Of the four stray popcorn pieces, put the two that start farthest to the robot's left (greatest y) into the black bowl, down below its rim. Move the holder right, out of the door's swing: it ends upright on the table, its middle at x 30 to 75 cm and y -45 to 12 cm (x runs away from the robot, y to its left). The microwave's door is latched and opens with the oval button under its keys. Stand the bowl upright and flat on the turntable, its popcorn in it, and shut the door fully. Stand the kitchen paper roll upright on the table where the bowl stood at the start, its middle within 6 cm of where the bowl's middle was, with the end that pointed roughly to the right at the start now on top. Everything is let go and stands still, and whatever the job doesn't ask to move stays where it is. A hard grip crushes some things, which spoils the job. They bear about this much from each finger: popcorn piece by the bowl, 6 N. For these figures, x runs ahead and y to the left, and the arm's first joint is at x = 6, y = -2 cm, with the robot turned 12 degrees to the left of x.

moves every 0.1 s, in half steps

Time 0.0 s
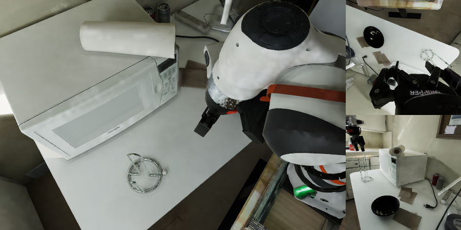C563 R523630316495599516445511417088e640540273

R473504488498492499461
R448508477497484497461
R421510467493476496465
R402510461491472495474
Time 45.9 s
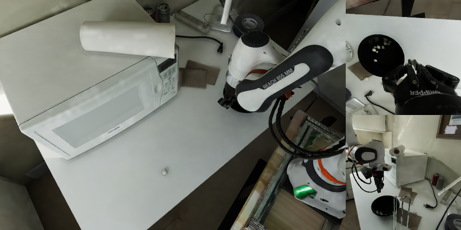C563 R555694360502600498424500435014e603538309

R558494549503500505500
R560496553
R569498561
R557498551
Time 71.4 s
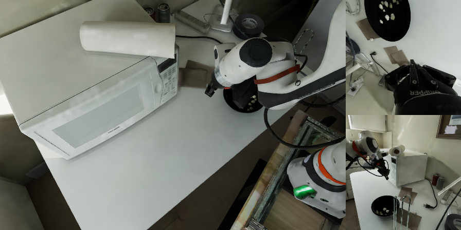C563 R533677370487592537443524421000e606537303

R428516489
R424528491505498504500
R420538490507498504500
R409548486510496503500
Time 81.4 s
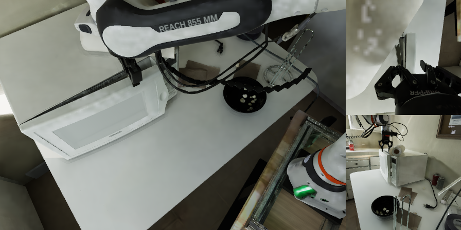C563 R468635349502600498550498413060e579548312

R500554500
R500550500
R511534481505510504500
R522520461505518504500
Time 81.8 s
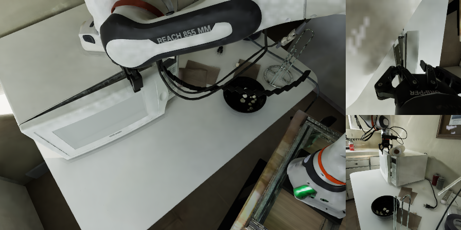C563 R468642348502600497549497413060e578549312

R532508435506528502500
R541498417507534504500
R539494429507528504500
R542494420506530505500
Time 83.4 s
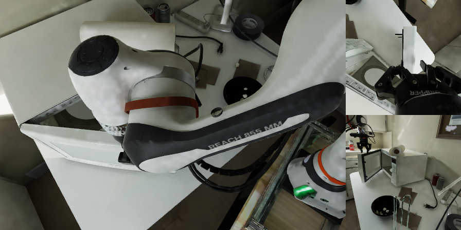C563 R475642298502600498490498401060e589541297

R491502411506540505500
R486504415506540505500
R475504416506540505500
R465506418506540502500
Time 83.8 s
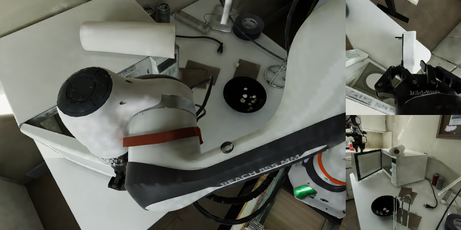C563 R474641282501600497470498405060e588541294

R455508423506540502500
R448510425507540501500
R444510427507540501500
R444508429508538499500
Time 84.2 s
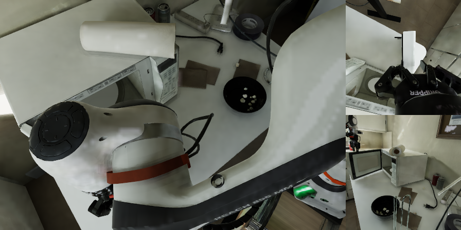C563 R467641269500600496453497412060e582544293

R442508432508536499500
R439506435508536499500
R440506441508534499500
R442506448508532499500
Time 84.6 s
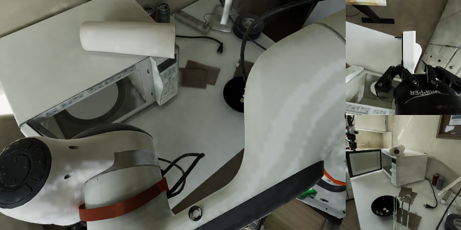C563 R460641258500600496440497420060e574548291

R457506467508524499500
R472506487510516501500
R483476501510510501500
R491442508510506501500
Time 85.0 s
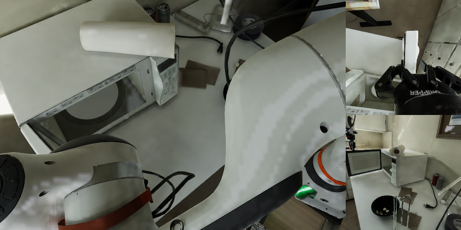C563 R456641254501600496435497424060e570551290

R512432529515510504500
R535436545518514510500
R551452554519514511500
R571468571524516512500
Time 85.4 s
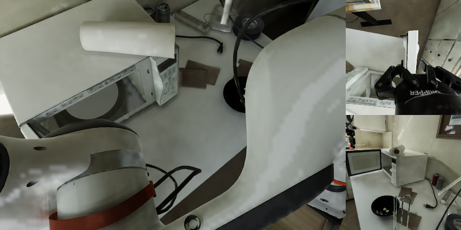C563 R458631258498600498432498427060e574548290

R582482583524518515500
R586490591524520518500
R572498576521516515500
R572502579526516519500
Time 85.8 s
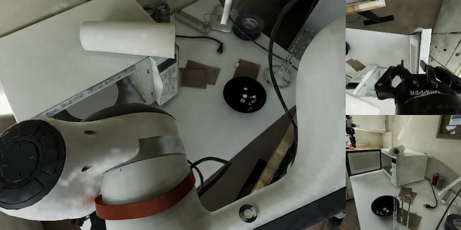C563 R466629267494600506427500431060e586542290

R571504584531516526500
R566506582532516527500
R567510585537516531500
R562512584538514532500
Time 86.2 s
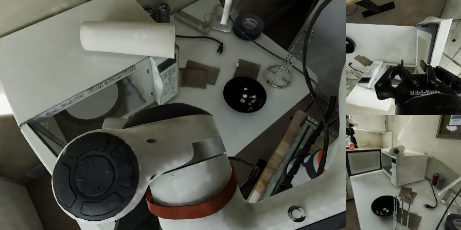C563 R472630278485597521423502436060e596538289

R550512568531510529500
R545512559528508526500
R539510554526506525500
R534508550526506525500
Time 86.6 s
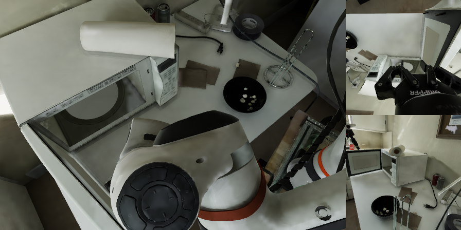C563 R477631285477591534420503440060e604536288

R532508543522506524500
R528506532516504519500
R525504526514502517500
R521502525513502516500
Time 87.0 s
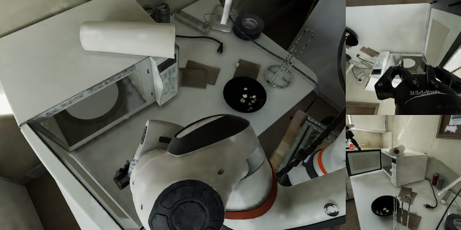C563 R479632290473587542419503442060e607536287

R519502524513502516500
R519504524513500516500
R520504522513500516500
R520504517510500513500
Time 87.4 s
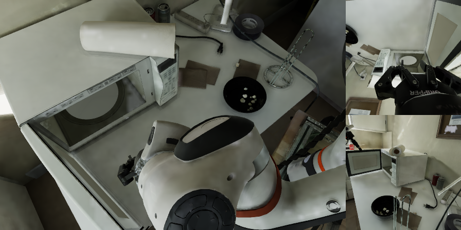C563 R480633293470584546418502443060e609536287

R518502510507500511500
R513500506505498510500
R512500505505498510500
R510500506504498508500
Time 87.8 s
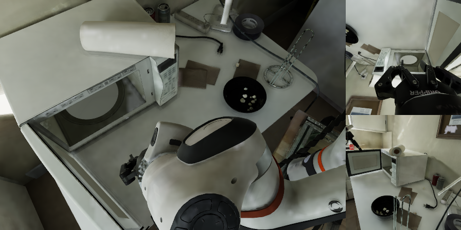C563 R480633293470583548418502443060e609536286

R510502506504498508500
R512502505502498507500
R510500503
R507498501
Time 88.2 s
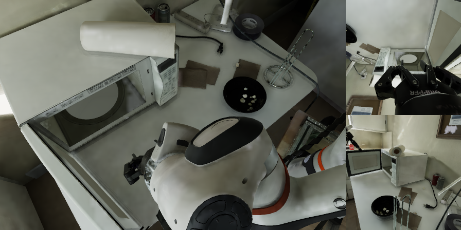C563 R482633294467581548418500443060e612535286

hold
hold
R496502499
R496502499
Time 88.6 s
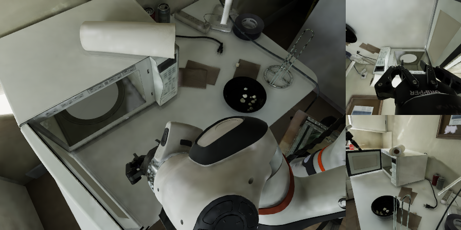C563 R482633294466581548418500443060e613535286

R496502499
R496504499
R496502499
R496504499
R496504499
R515518516502498494480
R535532533505498488480
R535530533505498488484
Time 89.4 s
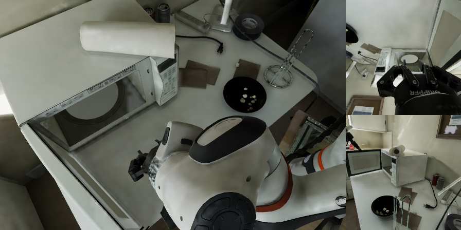C563 R484635296468581549418502443043e613535286

R547536540507496485493
R555536547509492484500
R566540556511492481500
R573540559511492481500
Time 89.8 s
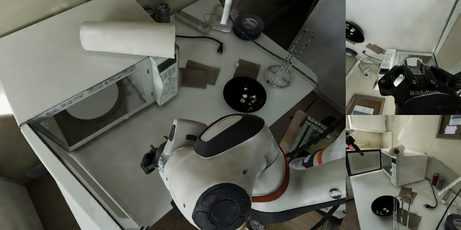C563 R491643302474582552419511443040e613535286

R576540562511490481500
R577538560511490481500
R579538562511490481500
R577538560511490481500
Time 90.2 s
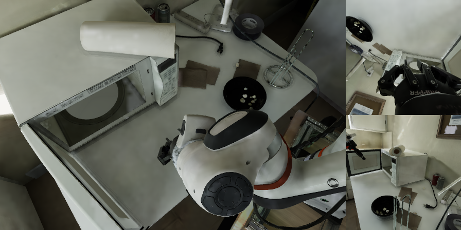C563 R501650310481581556421522442040e614535286

R577538560510490479500
R576538559510490479500
R575538561508490481500
R575538561508490481500
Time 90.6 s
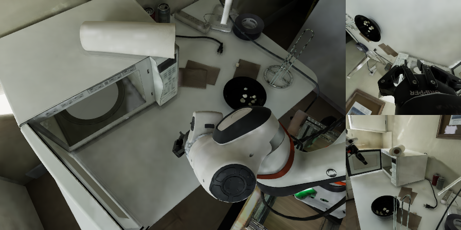C563 R511658319487579559425532441040e615535286

R575538561508492481500
R575538561510492479500
R573538559510492479500
R573540559510490479500
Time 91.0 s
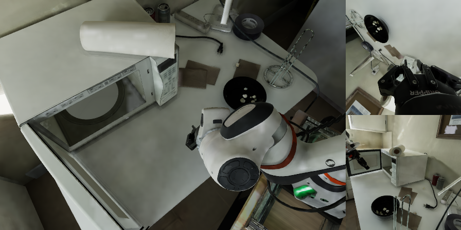C563 R520664326493577563429541442040e615535287

R572544558507492480500
R572548558507492480500
R570550557507494480500
R570552557507494480500
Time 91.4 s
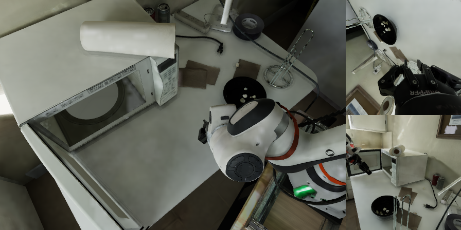C563 R532671336498574567437552442040e613535288

R568552555507496480500
R568554555507496480500
R568554555508498481500
R569554558508498481500
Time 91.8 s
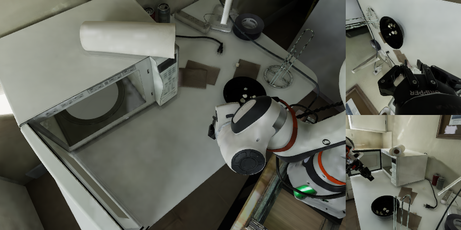C563 R540678343502572570444559442040e609536291

R566554558509500484500
R560552556507500485500
R551548551506500490500
R543540545505502491500
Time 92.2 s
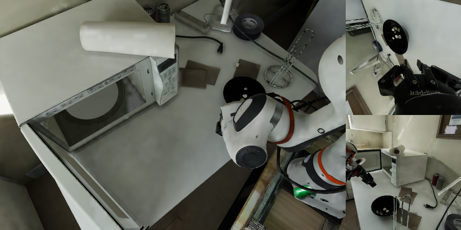C563 R550686350506569572449564442040e601537298

R533530536505502494500
R527522530507502495500
R518518528505502497500
R515514529505502497500
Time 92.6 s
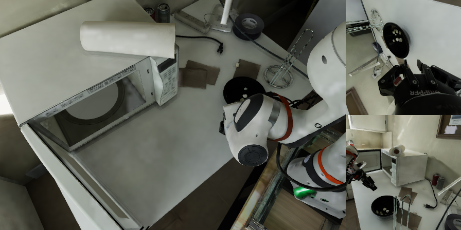C563 R553691353507569572451565443040e597538301

R514512527
R512512529
R510512529
R510512529
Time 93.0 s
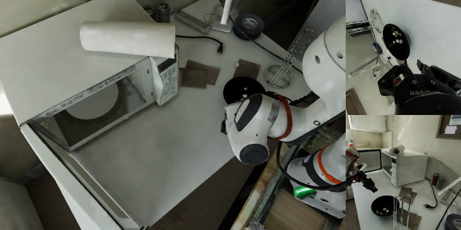C563 R555693354508569572451565443040e595539303

R506508526
R503504524
R500500521
R500498521
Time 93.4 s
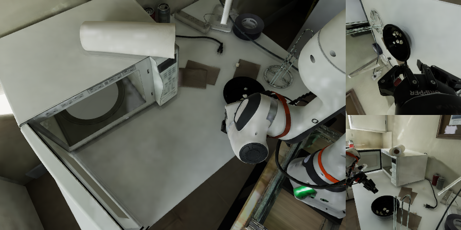C563 R556694356508568572451566443040e594540305

R500498516
R501500508
hold
hold
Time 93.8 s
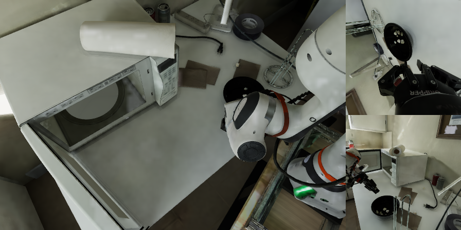C563 R556694357509568573451567444040e593540305

hold
hold
hold
hold
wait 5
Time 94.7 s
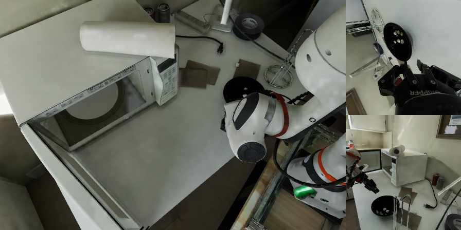C563 R556694357509567573451567444040e593540305

hold
R509512511
R519526518
R526540525
R531550529
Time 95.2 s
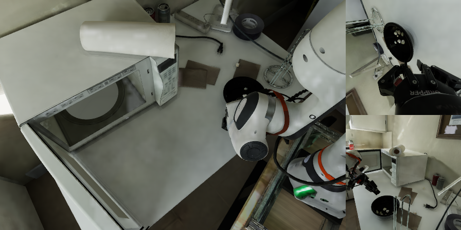C563 R558696360508567574451567445040e591542308

R532556530
R528556532
R519544524
R511530515
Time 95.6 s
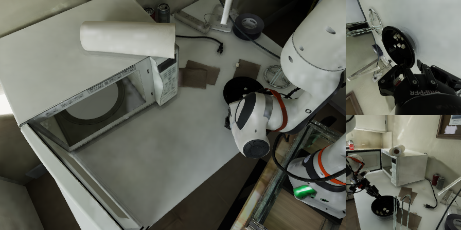C563 R562702363508566574451568445040e586545313

R504518508497502500460
R500510506497502500460
R502506504497502500463
R502506504497502500473
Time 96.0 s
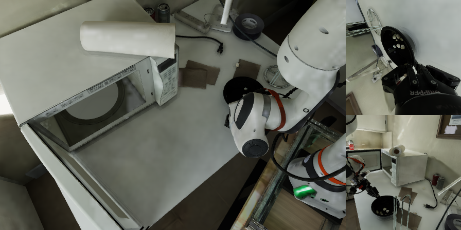C563 R562703364508567574451567445014e585546314

R503506503497502500482
R500506500497502500490
R500506497497500500490
R498506493497500500490
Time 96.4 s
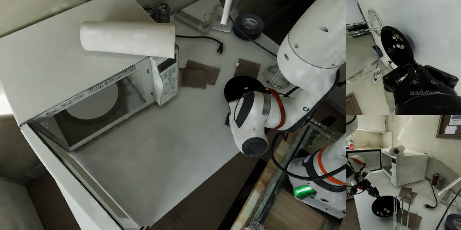C563 R562703365509567574450567445010e585546315

R498506493
R500506494
R500504494
R500504494
R500490494
R500476494
R500462494
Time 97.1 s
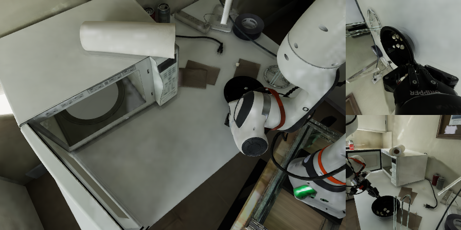C563 R562703364508567574450567445010e586546314

R501450496
R504438498
R510428501
R516436500
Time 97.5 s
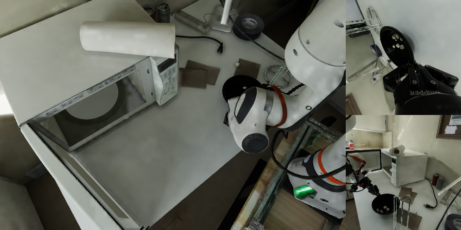C563 R560700364507569572449565443010e589543312

R518448500
R520460498
R520468498504502495490
R518472500502502494490
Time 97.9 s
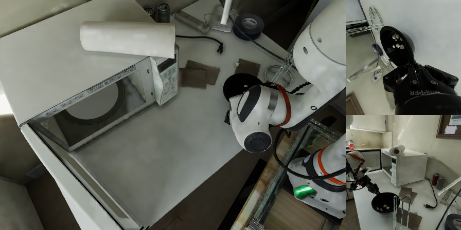C563 R560697364507568572450565443010e592541310

R516474500502502494490
R512474502
R506478502
R503484503
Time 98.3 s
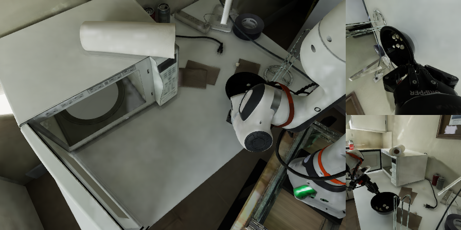C563 R562695364509568573451567444010e595540308

R502492501
hold
hold
R499504502
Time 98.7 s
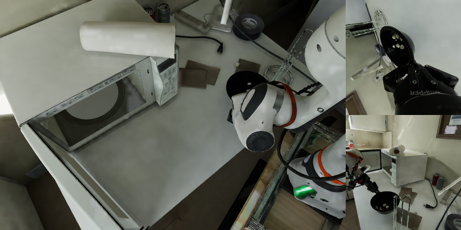C563 R562694364509568573451567444010e596540306

R499504502
R499504502
R499504502
R499504502
R499504502
R499504502
R499504502
R473502485500494500490
R449498467502490501490
R445496466502488501490
R431492457502486501490
R427490454503484500490
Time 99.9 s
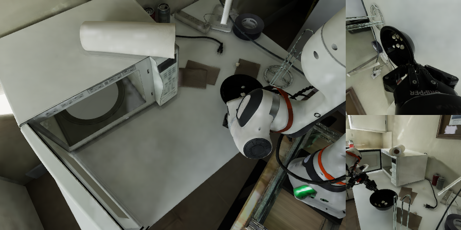C563 R556693359505568573453566442010e595540305

R421488451503484500490
R416488447503484500490
R415490446503484500490
R416490447501484498490
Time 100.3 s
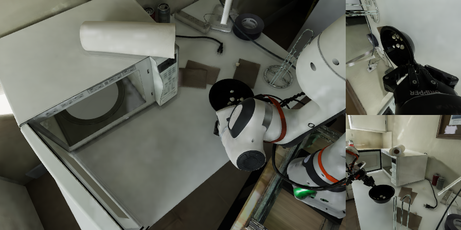C563 R544692350498568573458566438010e593540302

R416492447501484498490
R415492446503486500490
R416494447503486500490
R415494446503484500490
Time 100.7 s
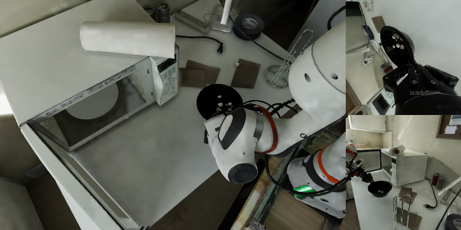C563 R532690341493568573463566435010e590541300

R412494446504484498490
R412494449504482498490
R408494451501480498490
R407492452501476498490
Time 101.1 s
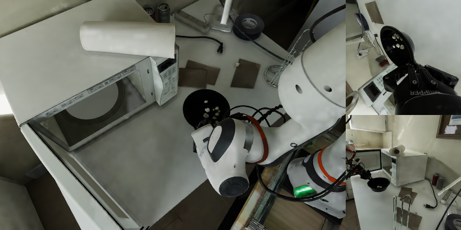C563 R520689333486568572470566432010e587542299

R404492455501476498490
R425494465503480500490
R422494465503478500490
R415492464503474500490
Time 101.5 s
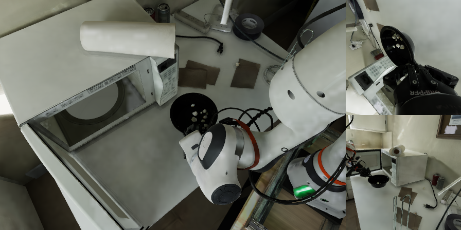C563 R509688328480568570477566429010e584543299

R403490460502470501490
R417492469502474501490
R415494464500472503490
R410494461500470503490
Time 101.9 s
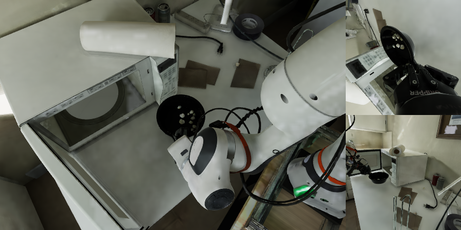C563 R500686324473568569484567428010e581544299

R400494454500466503490
R416496460499472502490
R411496459499470502490
R408494457499468502490
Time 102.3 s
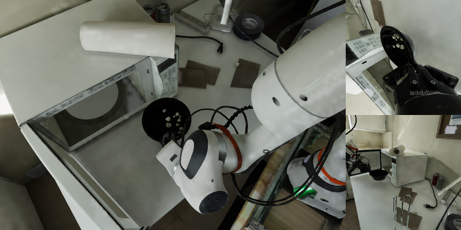C563 R488685318464567564494567426010e578546299

R398492453499466502490
R416494460499472502490
R411496459499472502490
R407496455499470502490
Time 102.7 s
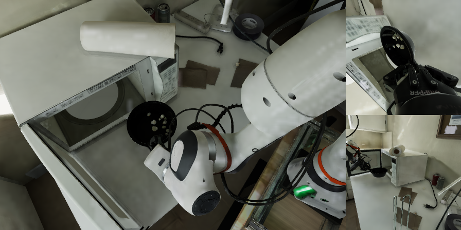C563 R477683314457568559504567426010e575548300

R397494452497466503490
R413496460499472504490
R410498476500474503490
R404500490499474502490
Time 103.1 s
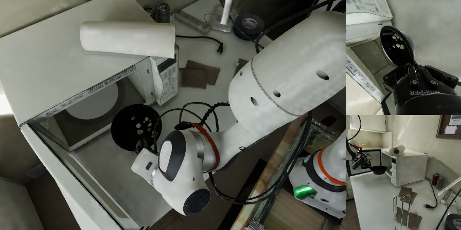C563 R466682310450567554512567427010e571551301

R398500497499474502490
R398504524499478502490
R404508545499484502490
R416512550497488500490
